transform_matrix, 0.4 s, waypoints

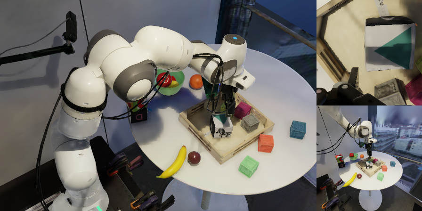R 622 -34 158, 2 -3 -100, 52 85 -2, 87. Camera -116 -624 1194, 38 55 -75, 82 -57 0
matrix: -0.852 0.523 0.024 0.622 0.522 0.852 -0.035 -0.034 -0.038 -0.017 -0.999 0.158; gripper: 0.087

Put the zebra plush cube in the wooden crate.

matrix: -0.857 0.516 0.001 0.615 0.516 0.857 -0.002 -0.030 -0.002 -0.001 -1.000 0.158; gripper: 0.088
